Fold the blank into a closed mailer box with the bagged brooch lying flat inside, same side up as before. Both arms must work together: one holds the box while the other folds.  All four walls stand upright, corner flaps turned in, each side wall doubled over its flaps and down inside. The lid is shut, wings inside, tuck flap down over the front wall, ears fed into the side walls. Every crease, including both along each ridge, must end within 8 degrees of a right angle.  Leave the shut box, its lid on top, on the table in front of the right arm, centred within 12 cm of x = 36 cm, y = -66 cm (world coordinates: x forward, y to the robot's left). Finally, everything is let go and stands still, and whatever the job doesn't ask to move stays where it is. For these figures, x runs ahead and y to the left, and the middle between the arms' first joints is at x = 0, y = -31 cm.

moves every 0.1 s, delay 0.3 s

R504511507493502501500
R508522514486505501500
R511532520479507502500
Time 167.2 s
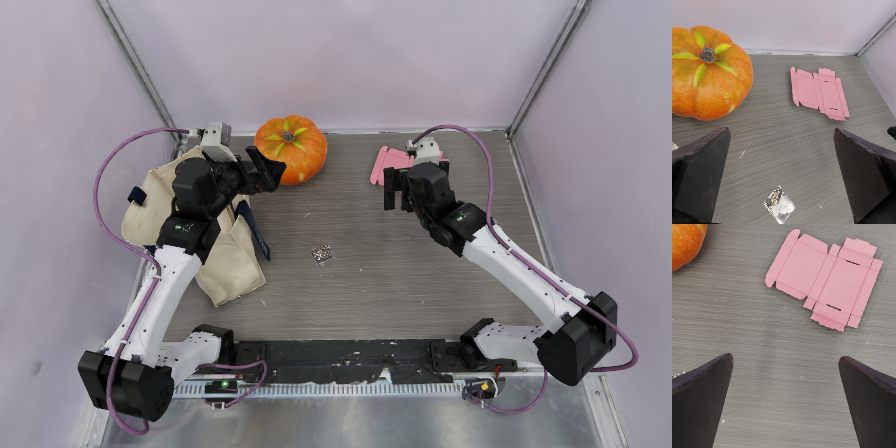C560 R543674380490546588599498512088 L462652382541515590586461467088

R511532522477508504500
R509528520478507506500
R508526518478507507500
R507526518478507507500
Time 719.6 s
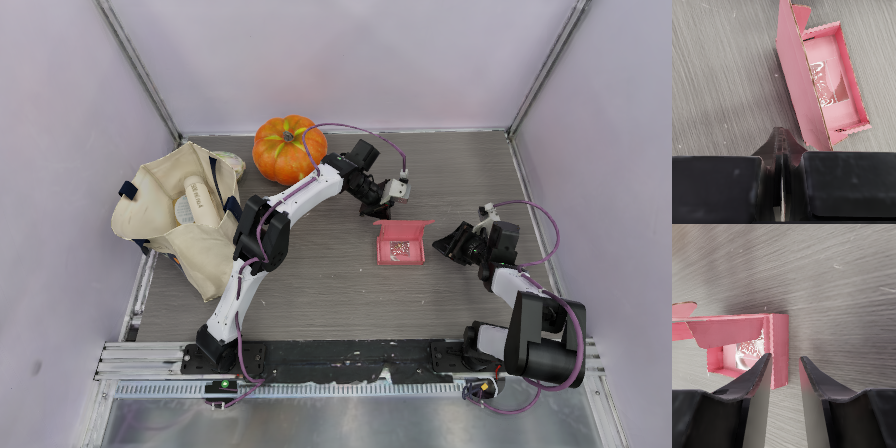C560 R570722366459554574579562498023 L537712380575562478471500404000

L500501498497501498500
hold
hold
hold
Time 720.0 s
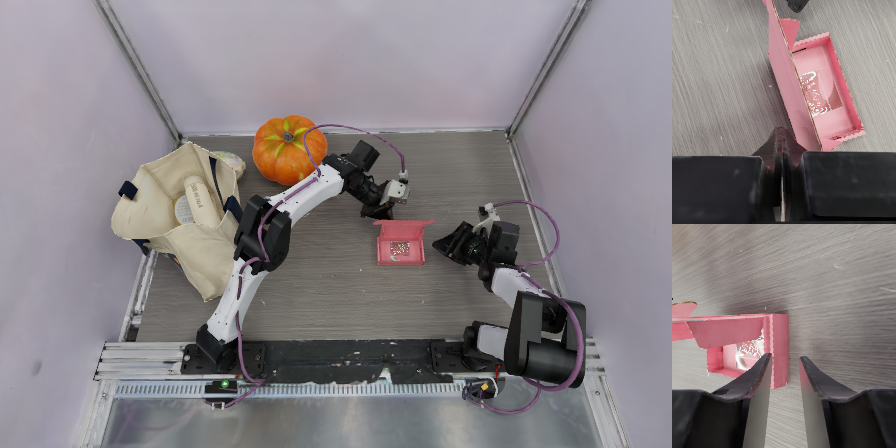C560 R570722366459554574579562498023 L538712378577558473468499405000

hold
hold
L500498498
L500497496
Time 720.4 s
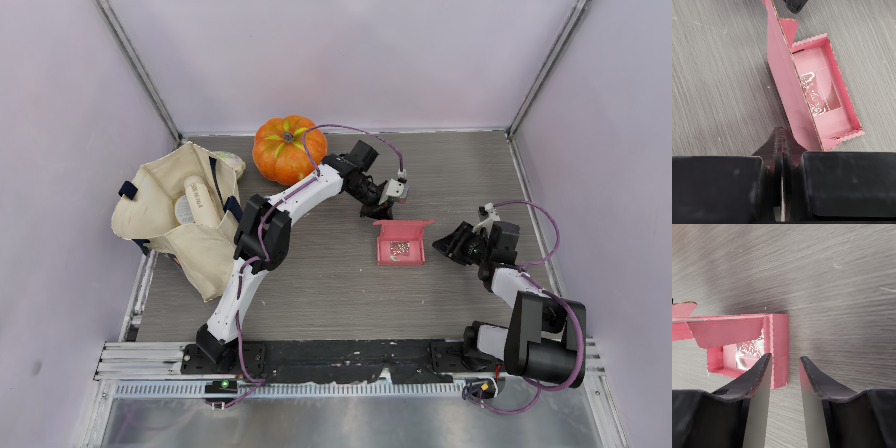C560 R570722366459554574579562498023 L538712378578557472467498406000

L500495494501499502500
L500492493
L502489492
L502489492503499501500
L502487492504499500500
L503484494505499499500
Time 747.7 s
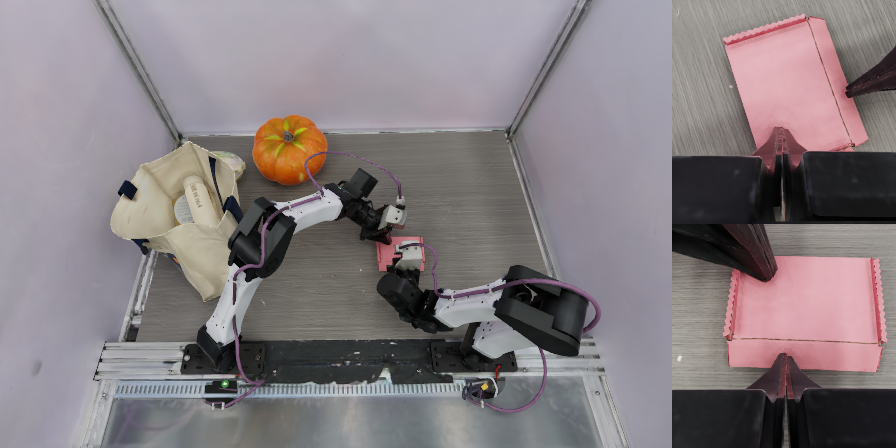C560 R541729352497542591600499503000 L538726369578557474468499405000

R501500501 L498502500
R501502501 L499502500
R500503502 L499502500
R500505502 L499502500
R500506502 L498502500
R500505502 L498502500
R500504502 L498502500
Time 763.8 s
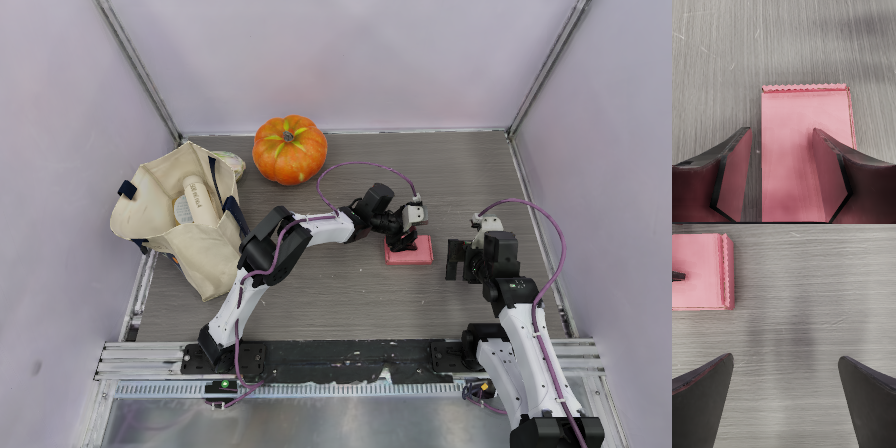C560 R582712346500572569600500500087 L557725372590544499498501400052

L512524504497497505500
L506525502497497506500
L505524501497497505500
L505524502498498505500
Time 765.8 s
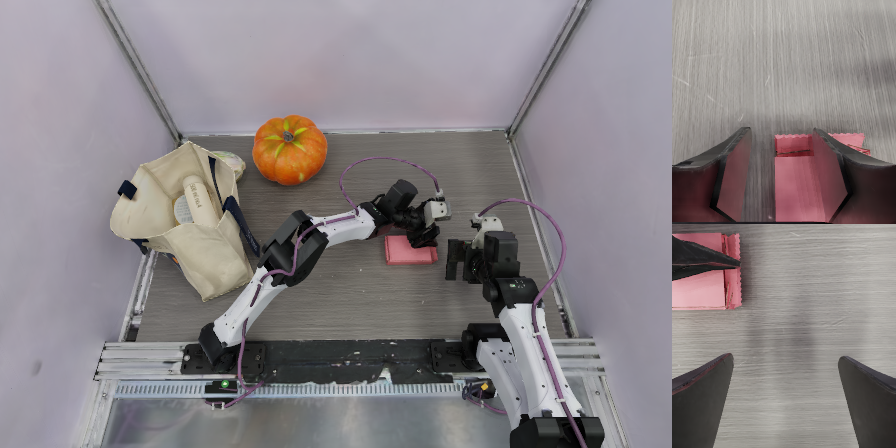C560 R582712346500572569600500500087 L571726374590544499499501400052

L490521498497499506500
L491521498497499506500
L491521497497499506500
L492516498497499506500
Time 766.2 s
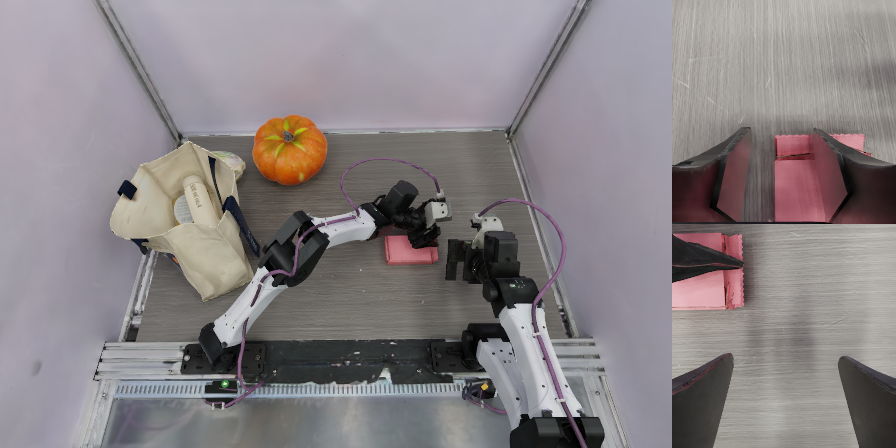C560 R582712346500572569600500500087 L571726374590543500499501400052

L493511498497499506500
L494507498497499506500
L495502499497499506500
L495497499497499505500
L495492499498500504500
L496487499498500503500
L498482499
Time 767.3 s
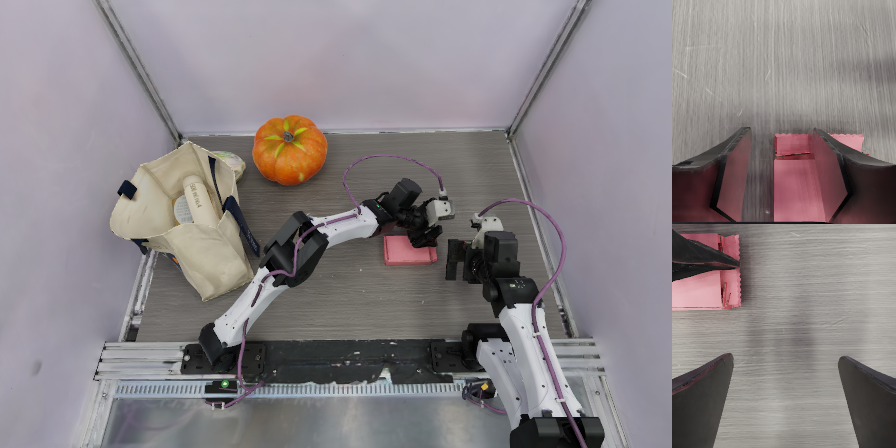C560 R582712346500572569600500500087 L570726374586551500502497400052

L504473501503501495500
L505473502503502495500
L505473502503502495500
L505473502503502495500
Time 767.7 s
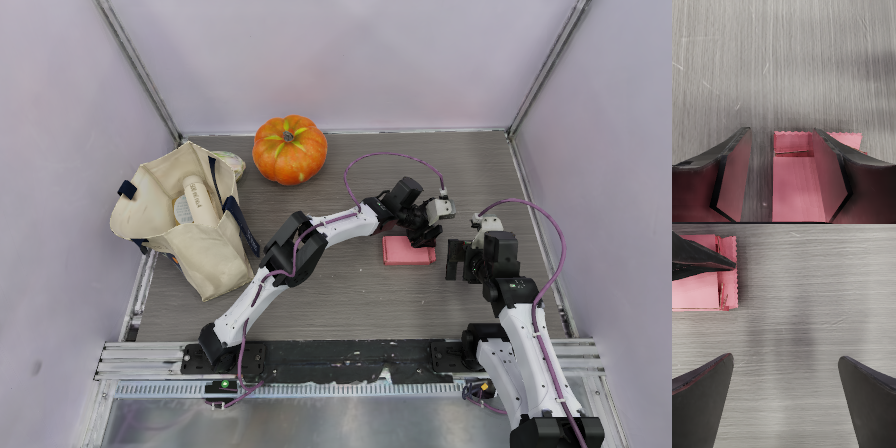C560 R582712346500572569600500500087 L569726374585553500502496400052

L505474502503502495500
L505475502503502495500
L504477501503502495500
L503479500503501495500
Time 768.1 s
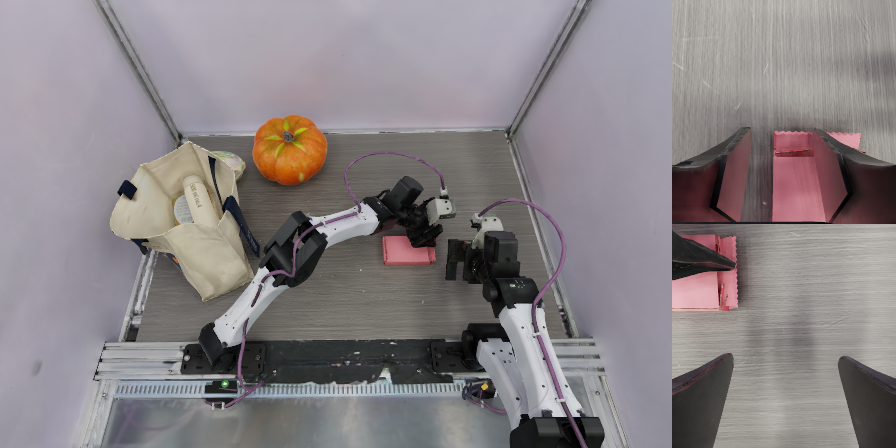C560 R582712346500572569600500500087 L569725374585553500502496400052

L502482499502501496500
L502484499502501496500
L501490500501501497500
hold
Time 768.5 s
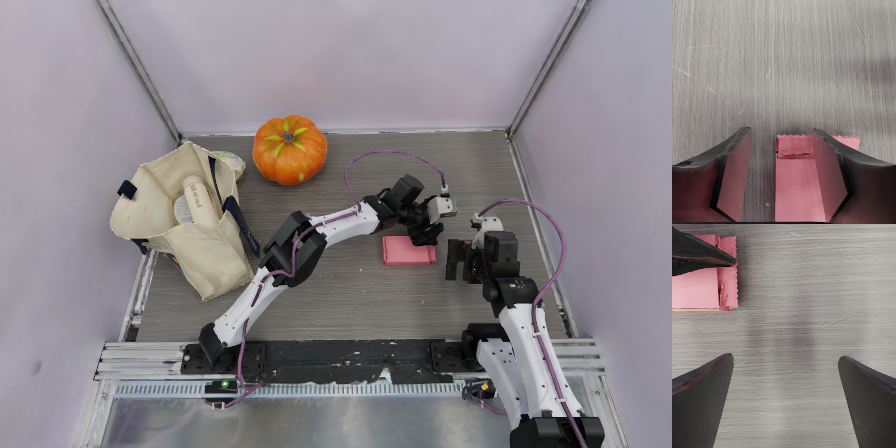C560 R582712346500572569600500500087 L570722375586551500502497400052

L499508499
L499511498
L498511498
L499510499
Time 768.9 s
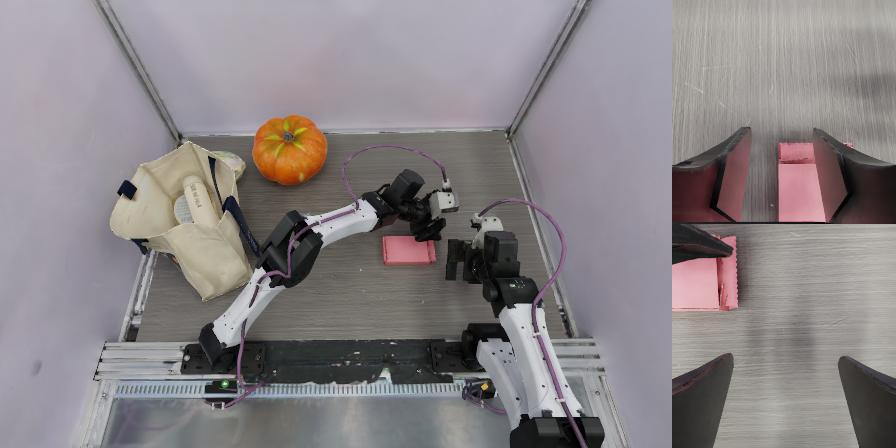C560 R582712346500572569600500500087 L571717375588547500500500400052

L499508500
L499507500
L499506501
L500506500
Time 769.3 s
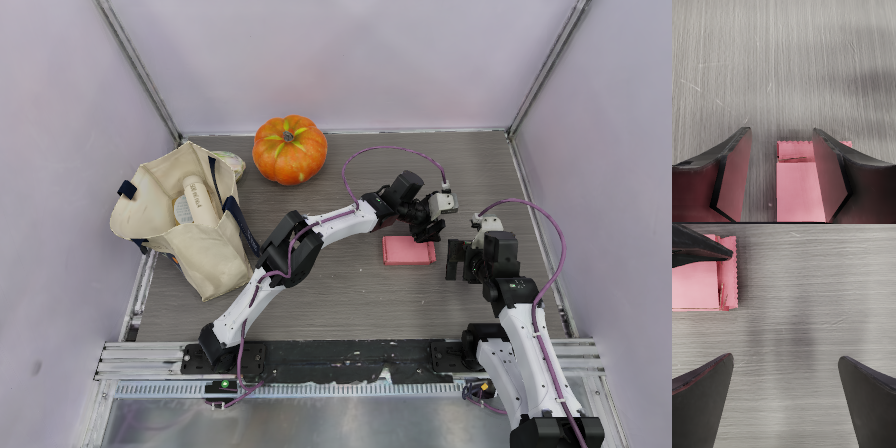C560 R582712346500572569600500500087 L571718374588548500500499400052

L500506500
L500505500
L499505500
R501500500500500500463 L492503499499492503513
R501500500500500500463 L484501498499484504513
R500500500500500500472 L476497499498477506510
L477477501501473504500
L481459505504471501500
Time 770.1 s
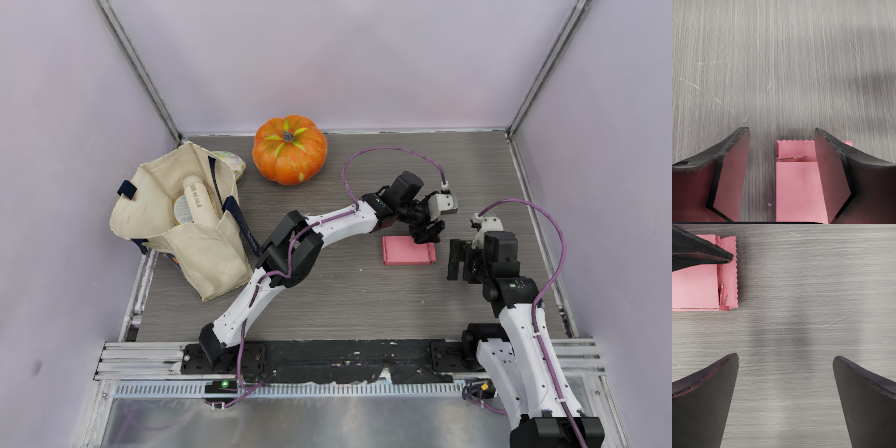C560 R582712346500572569600500500065 L570721374587550501502498400060

L480460506504469501500
L478466508503468501500
L475471509503468502500
R499502507498499500500 L475478508502468502500
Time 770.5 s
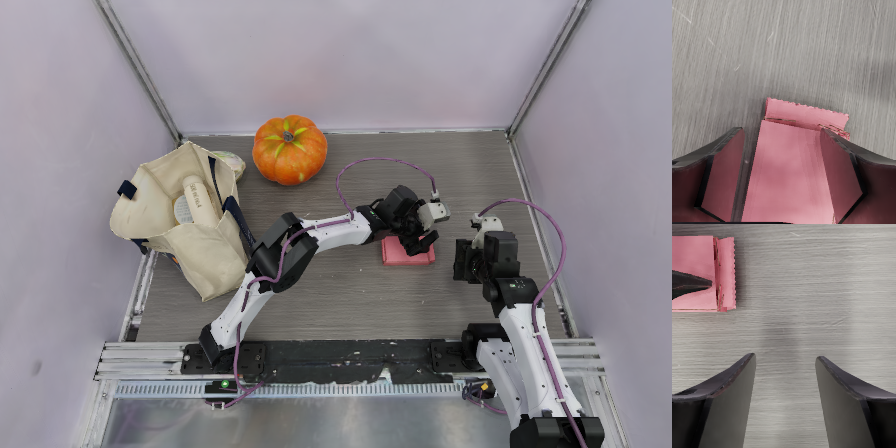C560 R582712346500572569600500500050 L561723371580558516523496403065

R496505515497499500500 L475481507501469502500
R494506522496498500500 L476483506500469501500
R493502528498498500500 L475484505499469501500
R493494533501498501500 L473486504499469502500
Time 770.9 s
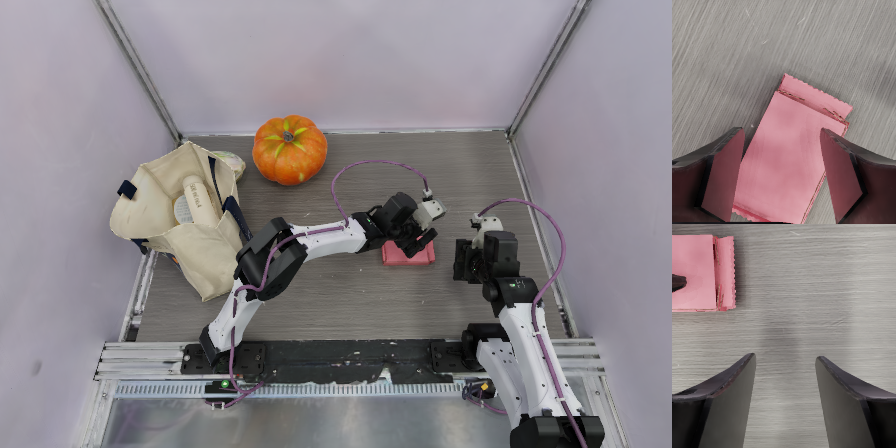C560 R582713346500574568600500500050 L555720370570561536547499411065

R493490537503499501500 L471487503499469502500
R492491537503499501500 L470488502499469503500
R491493535502499500500 L468489501498469503500
R492494530503499500500 L468489501498469504500
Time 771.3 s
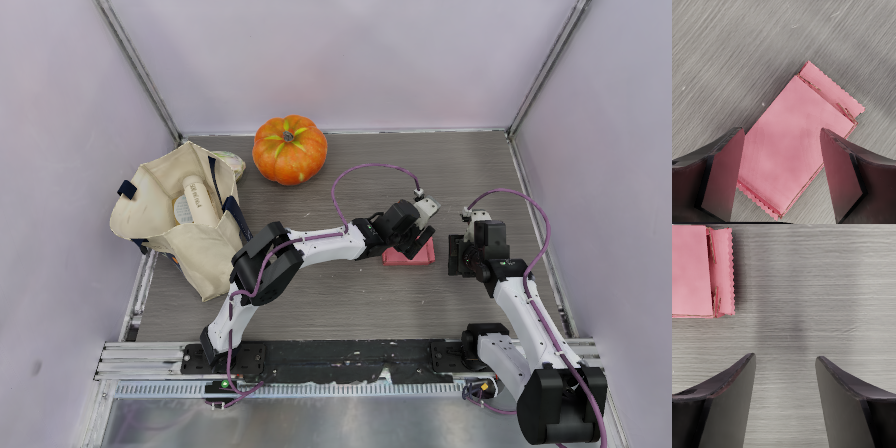C560 R581719352498581559600500503050 L550719370557564552569499427065

R493494525505500500500 L467488501498469504500
R494495521505501501500 L468485501499469503500
R493496518505501501500 L470481502500469502500
R493497518505501501500 L474481503501470501500
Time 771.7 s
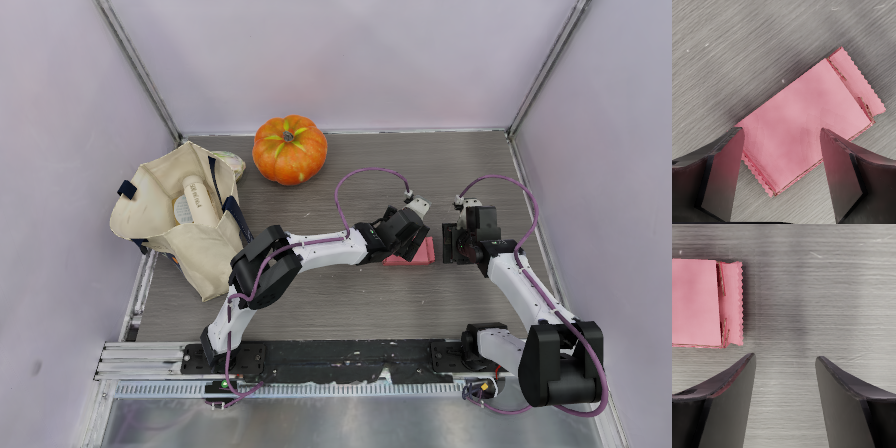C560 R579720358497583556600500505050 L544721369542568560582499443065

R493497519505501501500 L476485504502471501500
R495495516505502500500 L481487504503478501500
R496495516505502500500 L482493503502480502500
R496494515505502500500 L482497503502481503500
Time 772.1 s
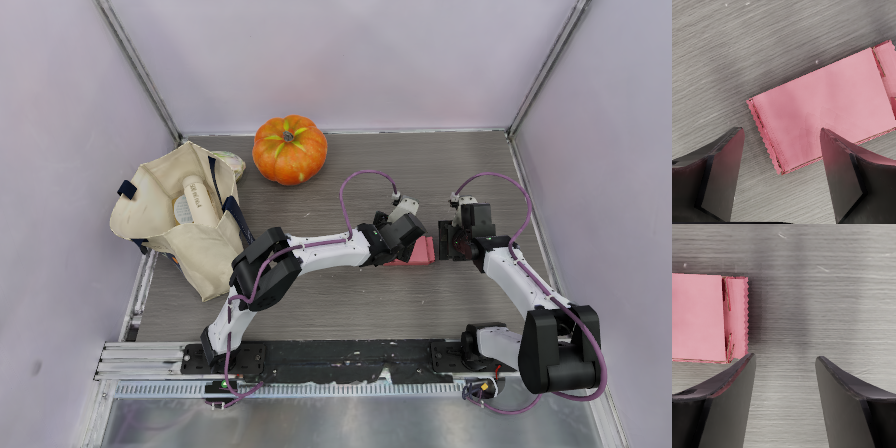C560 R577722361497582557600500506050 L538722367525572565594500465065

R496494515505502501500 L483498504502482503500
R496493513504501501500 L486500504502485504500
R496493513504501501500 L485504503501486505500
R496493513504501501500 L485506502501486506500
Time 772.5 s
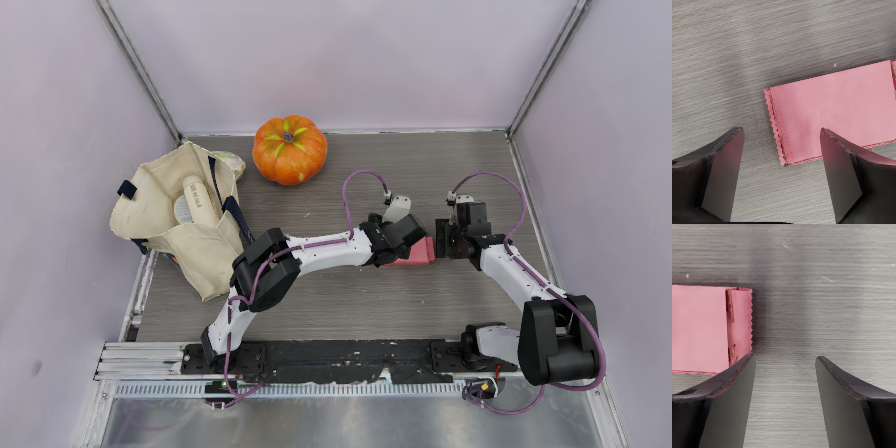C560 R576723363497582557600500505050 L535720367515572568598498480065

R495494514504501501500 L484505502501486506500
R495494514504501500500 L484504502502486506500
R496493512504501500500 L486502502502489505500
R497491511504501500500 L488499503503492505500
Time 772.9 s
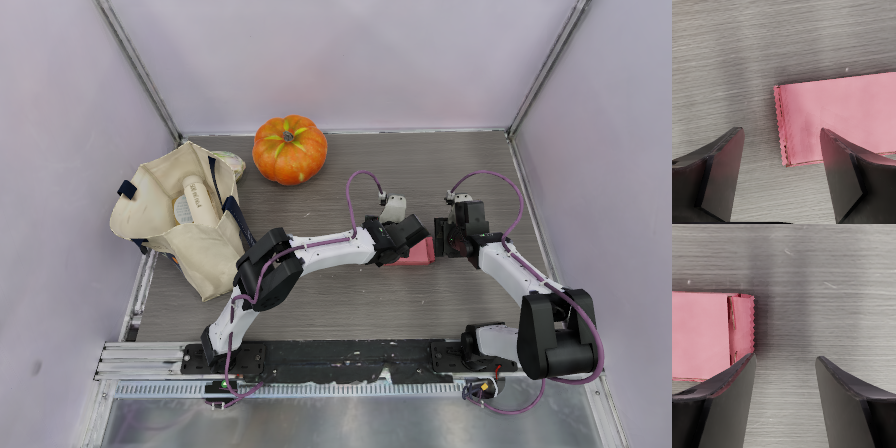C560 R575724365497582557600500505050 L533722367508573568600498490065

R498491510504501501500 L490498503504494505500
R499491509504501501500 L491497504504495505500
R499491509504501501500 L491497504504496506500
R499492508503501501500 L491497504504496506500
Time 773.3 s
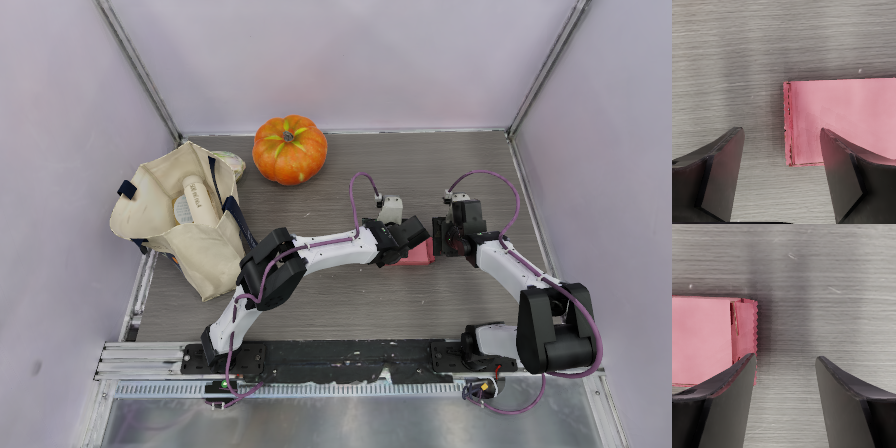C560 R575725366497582557600500505050 L531723367503574567600498497065

R499494505 L492497504504497505500
R500497502 L494498503503498504500
L496499502502499503500
L498500501
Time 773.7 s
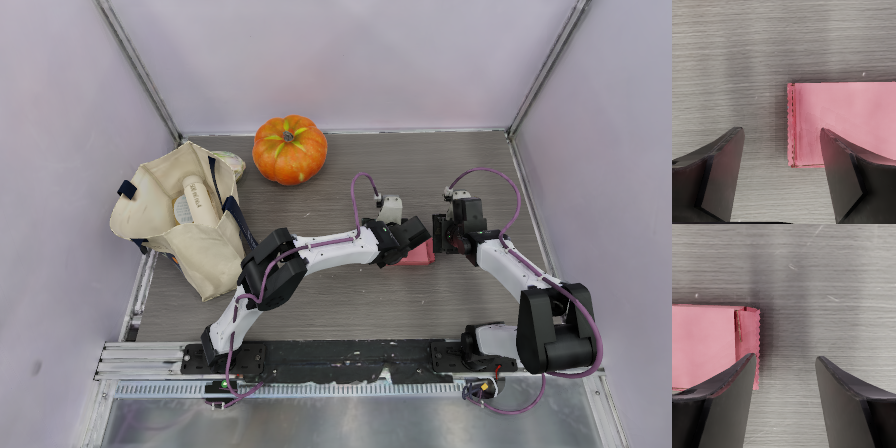C560 R574723368497580559600500505050 L530723367500573568600500500065

hold
hold
hold
hold
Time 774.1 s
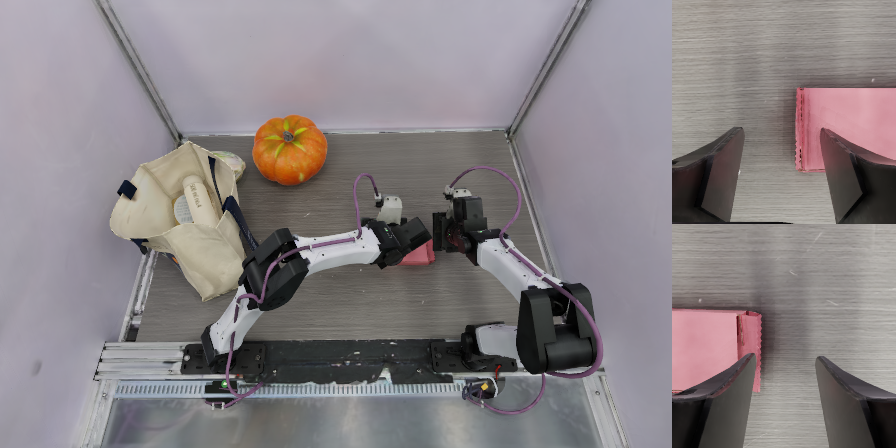C560 R574723368497580560600501504050 L529722368497572570600503501065

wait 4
R500502499 L501506500
R499504498 L502512501
R499506498500501499500 L502514500
R499507497 L501515500
R498509497 L499514499
R499511496 L499513499
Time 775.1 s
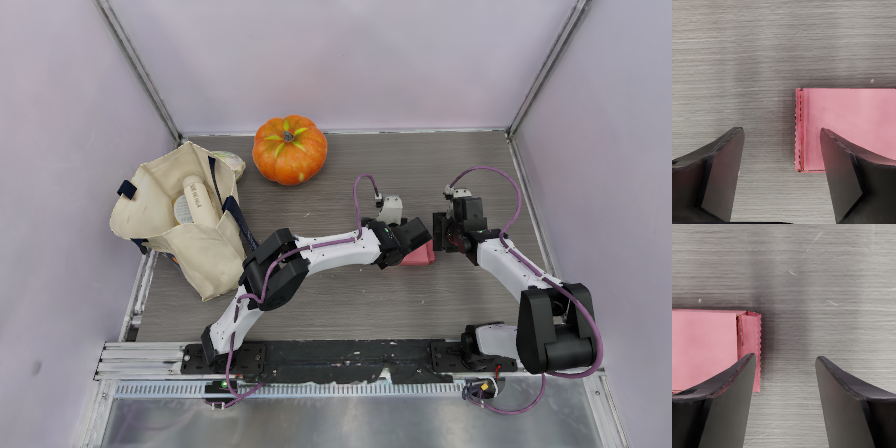C560 R574723368497580560600501504050 L529723368497571570600503501065

R499512497 L498513499
R499512497 L498513498
R499513497 L497513498
R500515496 L497511498
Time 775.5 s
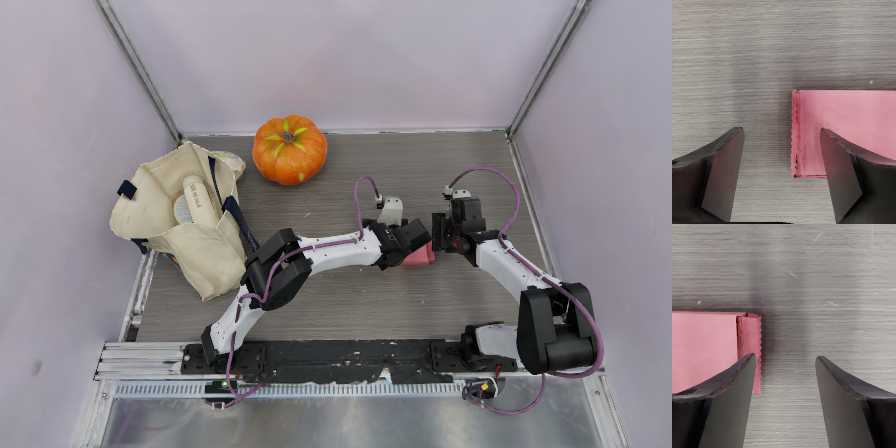C560 R574723369498579561600500503050 L530724368497571570600502501065

R502516496 L497509498
R503516496 L497509498
R505516497 L497509498
R506516497 L497508498
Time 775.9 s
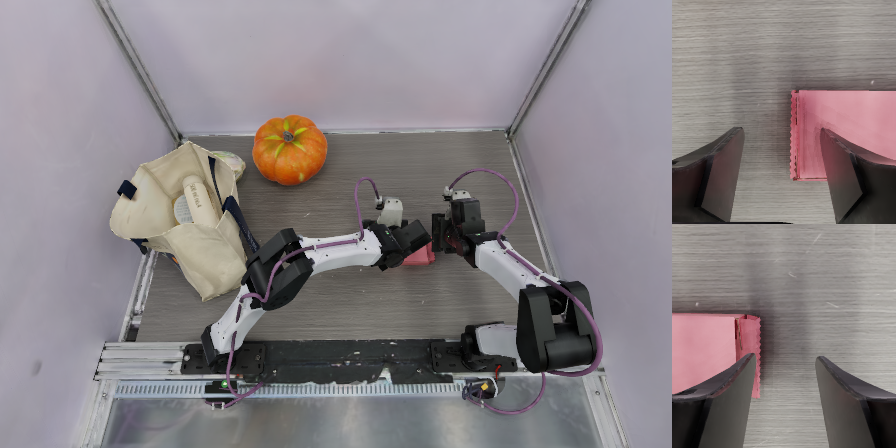C560 R574724369498579561600500503050 L530725368498571570600502501065

R506514497 L498506498
R505513497 L497506498
R503512497 L497505498
R502512496 L497505497
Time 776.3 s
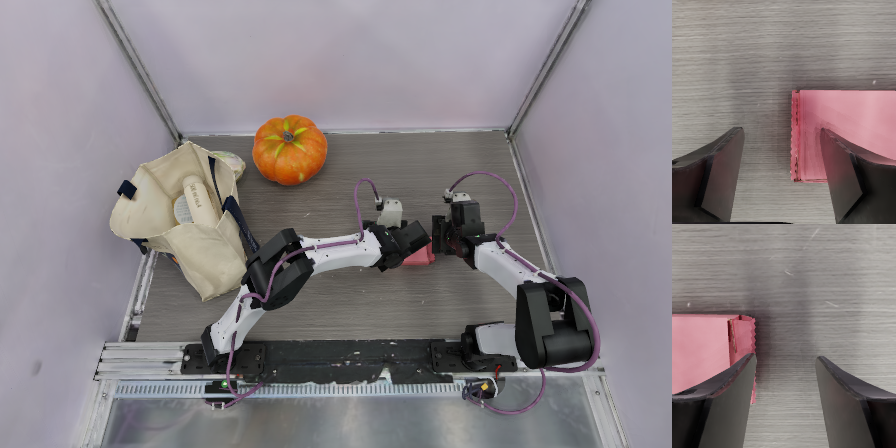C560 R575727369499579561600500502050 L530726368498571571600502502065

R501513495498498501500 L497505496497500501500
R501513495498498501500 L497505496497500501500
R500513495498498501500 L497505496497500501500
R500513495498498501500 L497505496497501501500
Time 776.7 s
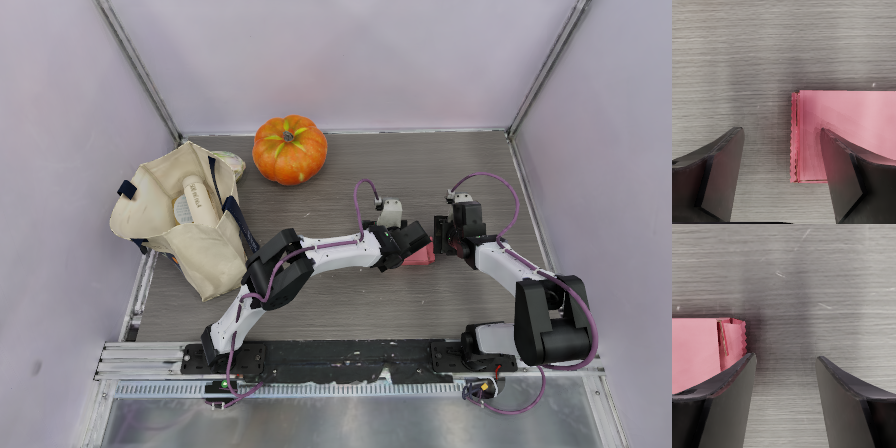C560 R576728369500579562600499501050 L530726369498570571600502502065

R500512496498497500500 L497505496497501501500
R500511496498497500500 L497505496497501501500
R500510496498498500500 L497505496497501501500
R500510495497498501500 L497505496497501501500
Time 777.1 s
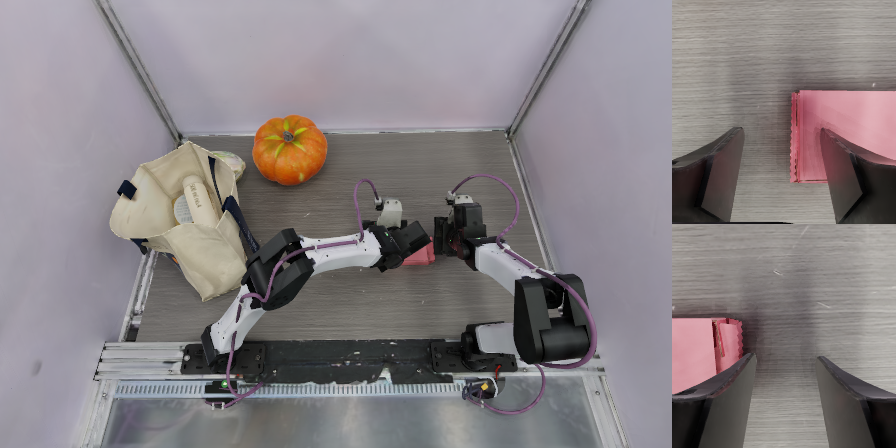C560 R577729369500579562600500501050 L530726369498570571600502502065

R499509495497498501500 L497505496497501501500
R499510494497498501500 L497505496497500501500
R499508495498498500500 L497505496
R499505496 L497505496497501501500
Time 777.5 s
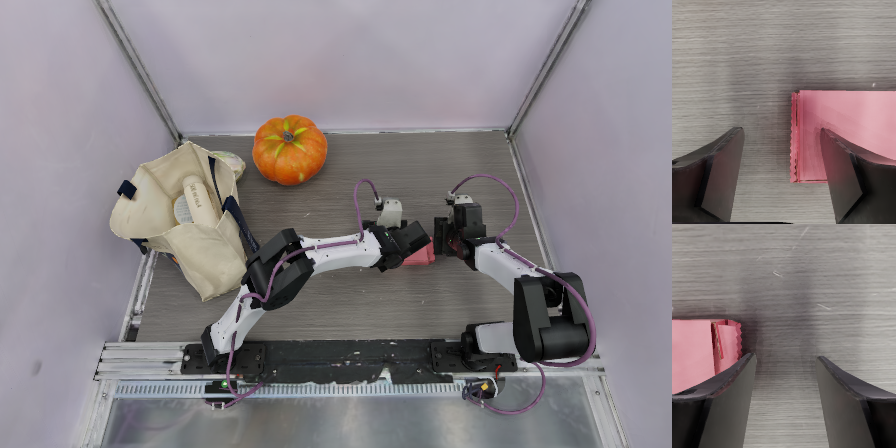C560 R577729369500579562600499501050 L530726369498570571600502502065

L497505496497501501500
L497505496497501501500
L497505496497501501500
L497505496497501501500
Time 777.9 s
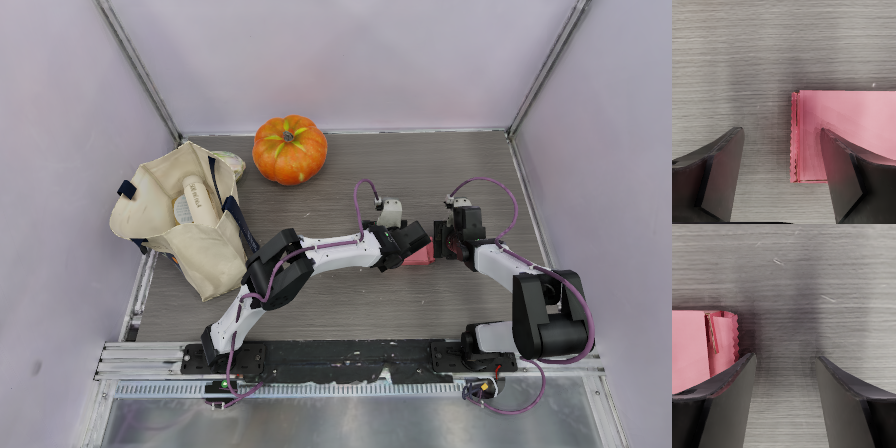C560 R577732368499580560600500503050 L530726369498570571600501502065

L497505496497501501500
R500495500 L497505496497501501500
R501489500 L497505496497501501500
R501484500 L497505496497501501500
R501479500 L497505496497501501500
R497479502 L497505496497501501500
R494481504 L497505496497501501500
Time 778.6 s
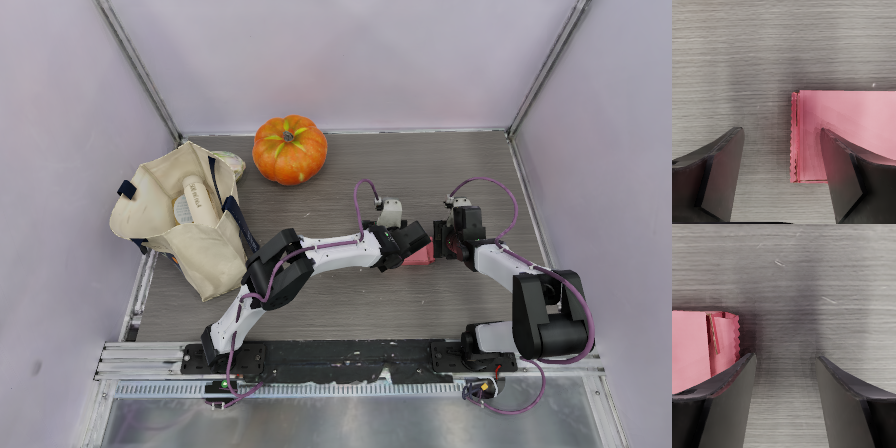C560 R577732367498580559600500503050 L530726369498570571600501502065

R491487503 L497505496497501501500
R490490502 L497505496497501501500
R491491503 L497505496497501501500
R494493504 L497505496497501501500
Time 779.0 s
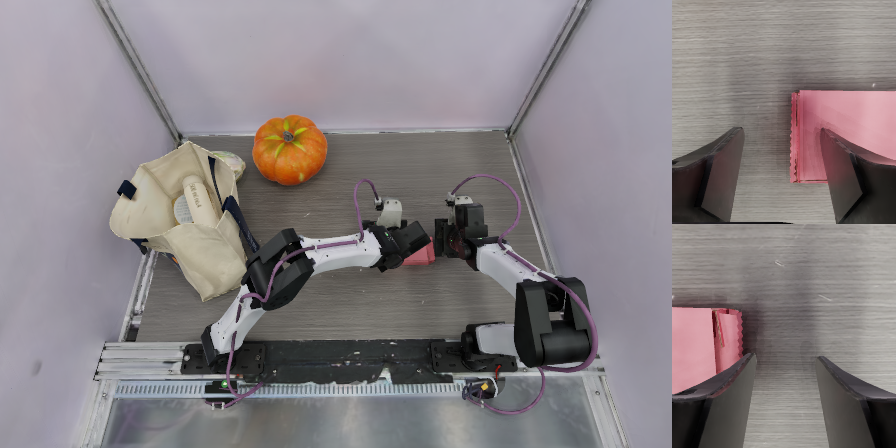C560 R577729367498580560600500504050 L530726369498570571600501502065

R497494504 L497505496497501501500
R499496504 L497505496497501501500
R499497505 L497505496497501501500
R499498504 L497505496497501501500
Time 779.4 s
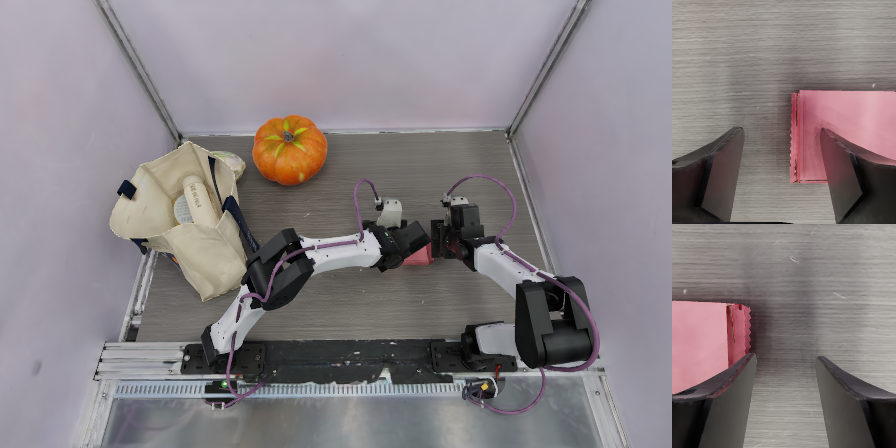C560 R574729367497580559600500505050 L530726369498570571600501502065

R500499505 L497505496497501501500
R501499505 L497505496497501501500
R502500504 L497505496497501501500
R503501503 L497505496497501501500
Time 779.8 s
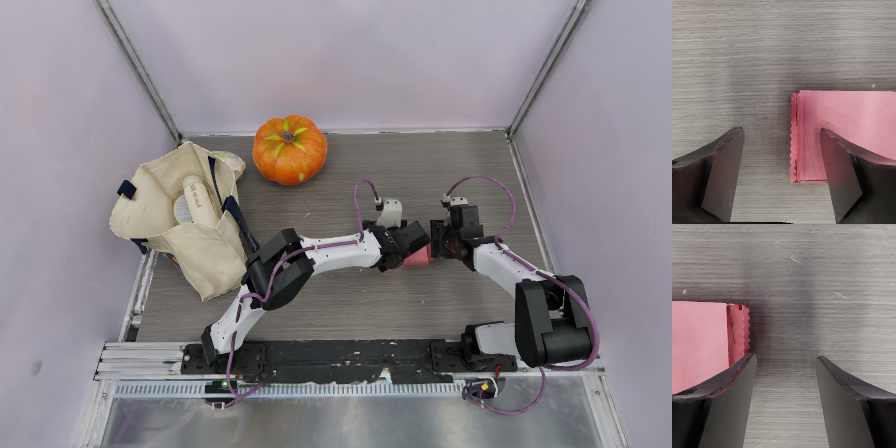C560 R574729367497581559600500505050 L530726369498570571600501502065

R504502502 L497505496497501501500
R504503501 L497505496497501501500
R505505500 L497505496497501501500
R506505500 L497505495497501501500
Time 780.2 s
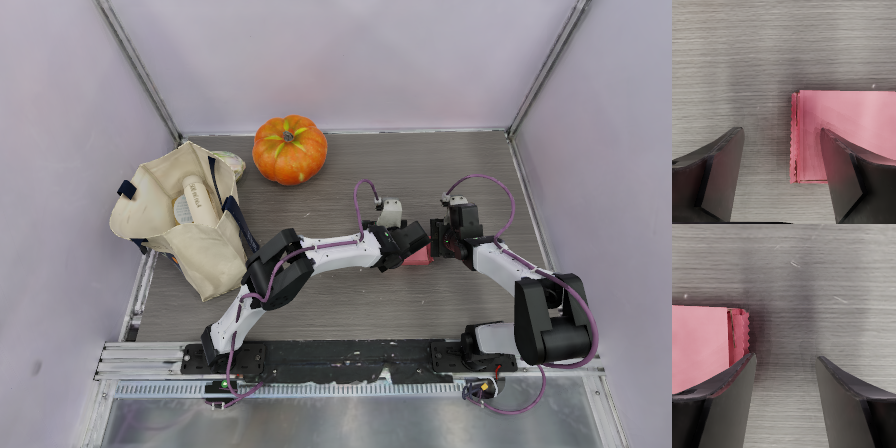C560 R574729368497580560600500505050 L530726369498570572600501502065

R505505500 L497505496497501501500
R505504500 L497505495496501501500
R504503501 L497505495496501501500
R504503500 L497505495496501501500
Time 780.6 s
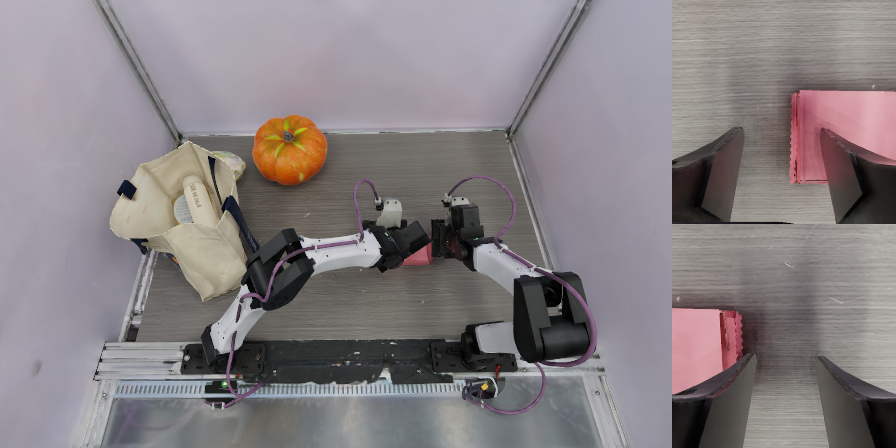C560 R575730368498580560600500504050 L530726369497570572600501502065

R503502500 L497505495496501501500
R501502499 L498505495496501501500
L498505495496501501500
L497505495496501501500
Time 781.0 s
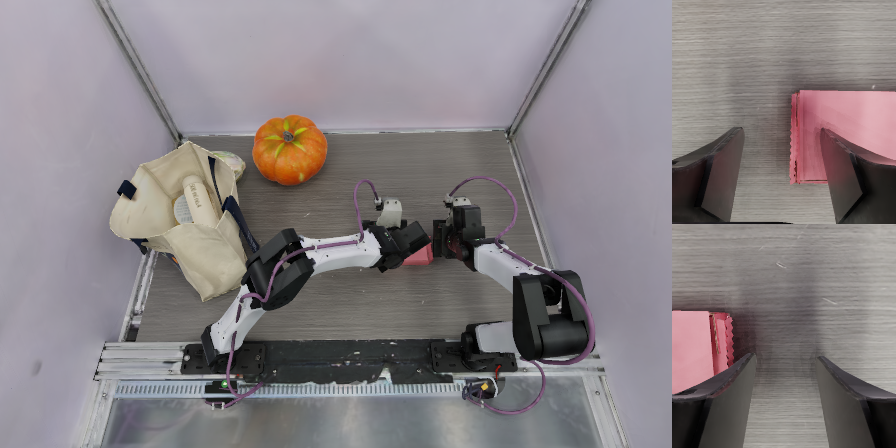C560 R576731368499580560600500503050 L530726369497570572600501502065

L497505495496501502500
L497505495496501501500
L497505495496501501500
L497505495496501501500
L498505495496501501500
R501494500 L498505494496501501500
R502487500 L498505494496501501500
R501480500 L497505494496501501500
R499473500 L497505494496501501500
R498473503 L497505494496501501500
R492478504 L497505494496501501500
